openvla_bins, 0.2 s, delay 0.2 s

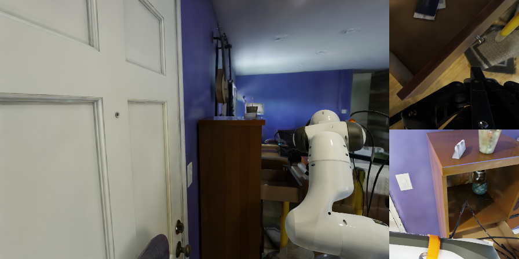R 711 275 1232, -24 83 50, 86 -6 51, 0. Camera 100, -3 -99 -13

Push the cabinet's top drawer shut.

125 145 131 128 128 128 0
